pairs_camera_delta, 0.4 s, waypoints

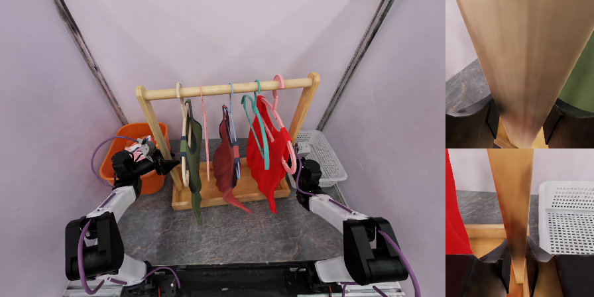R 287 35 832, -12 -68 72, 99 -11 7, 17. L -210 42 774, 81 -44 39, 58 60 -54, 46. Camera 848, -2 -66 -75

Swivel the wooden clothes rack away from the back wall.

R: position x=-5 y=+11 z=-9 rotation rx=-0.5 ry=-6.4 rz=-6.6 grip=-16 | L: position x=+14 y=+70 z=-67 rotation rx=+0.0 ry=+3.7 rz=+2.8 grip=-4
